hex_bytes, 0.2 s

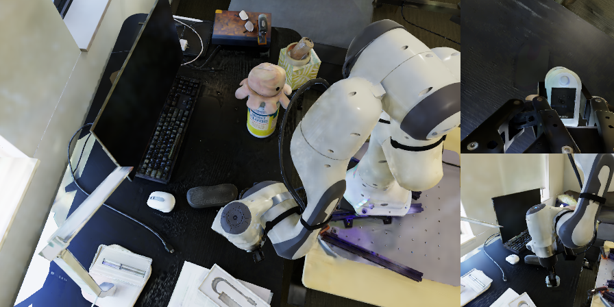R 60 1081 229, 18 98 6, 33 0 -94, 36. Camera 1161, -1 90 44, 100 1 0

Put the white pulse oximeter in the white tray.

71B98078D7677F2AB9FFD
